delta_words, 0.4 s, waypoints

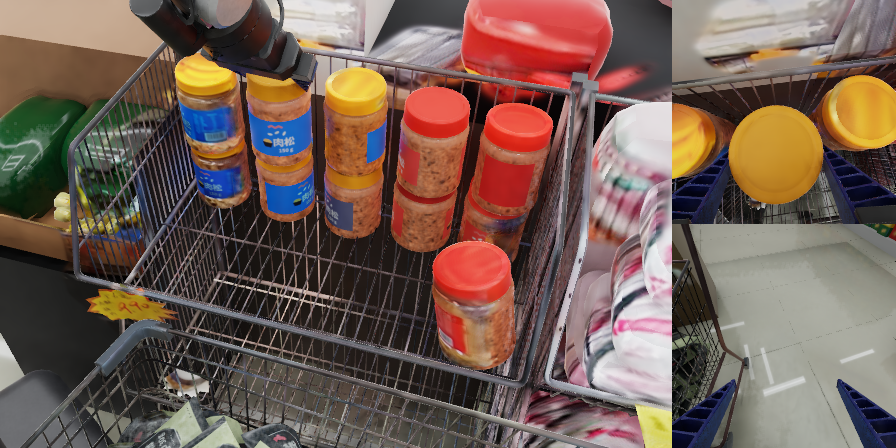R -308 567 -89, 67 56 -49, -58 -2 -81, 103. L -79 528 813, 23 77 59, 93 -1 -35, 84. Camera 792, 0 71 71, 100 0 0

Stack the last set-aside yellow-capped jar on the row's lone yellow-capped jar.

L left 2 down 1 away 18 cw 10 close 12
